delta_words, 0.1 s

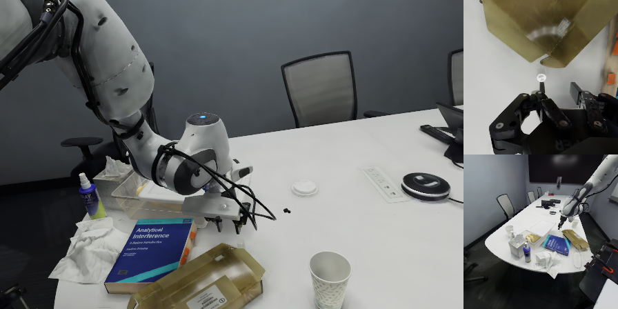R -70 556 646, 4 99 12, -96 1 29, 48. Camera 635, -5 46 89, 99 11 0

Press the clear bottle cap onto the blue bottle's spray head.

R right 21 down 22 near 2 tipnear 6 cw 5 tipleft 3 open 1
